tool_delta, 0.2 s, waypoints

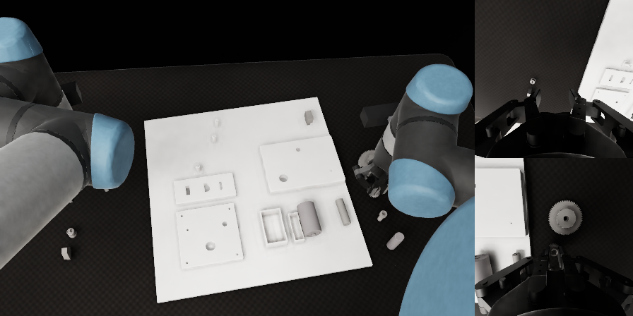R 264 725 357, 0 100 0, 99 0 17, 14. L -257 646 316, 8 98 -19, 94 -2 33, 51. Camera 760, 0 87 50, 100 0 0

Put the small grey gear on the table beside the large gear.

R499500502500500500486 L500500500500500500499
